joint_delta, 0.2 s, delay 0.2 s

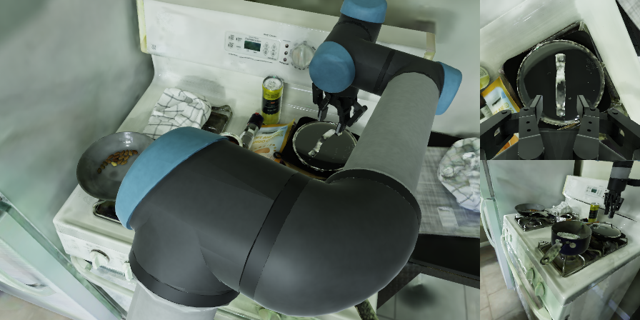R joints -192 -49 62 -103 -90 18, 772 -28 154, 0 0 -100, -50 -87 0, 44. Camera 147 -2 778, 57 19 -80, 31 -95 0

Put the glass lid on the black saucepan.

R499503500499500500501
